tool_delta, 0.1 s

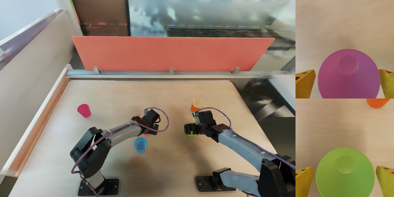R 319 745 365, -6 86 51, 99 0 11, 92. L 13 750 372, 9 88 47, 97 2 -24, 93. Camera 827, 2 78 63, 100 -3 0

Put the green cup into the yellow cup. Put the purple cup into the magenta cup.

R499500504500499500501 L502502501498500499500
